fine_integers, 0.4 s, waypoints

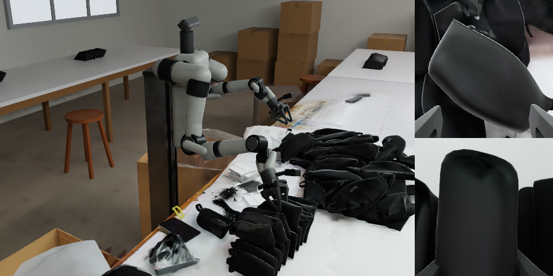R 496 -459 129, 46 -52 -72, -41 -84 35, 39. L 448 297 197, 69 -24 -68, -26 -96 7, 58. Base. Camera 590 -1800 861, -24 91 -34, 97 25 0
49612,-45939,12928,25036,-4060,7956,3910,44759,29746,19694,27165,-3203,11681,5825,0,0,0

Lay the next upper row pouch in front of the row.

46016,-43690,16146,26078,-4857,8763,0,44760,29749,19712,27161,-3205,11674,5954,2,0,22
